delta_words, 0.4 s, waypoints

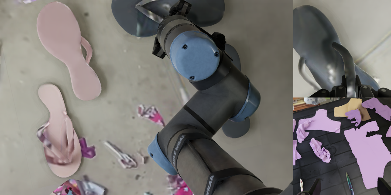R 1146 -64 -124, 0 86 51, 100 1 -2, 88. L 157 989 46, -1 97 22, -44 20 -87, 16. Camera 368, 11 99 -13, 99 -11 0

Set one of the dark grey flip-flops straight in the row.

L right 1 down 25 near 2 ccw 1 close 16
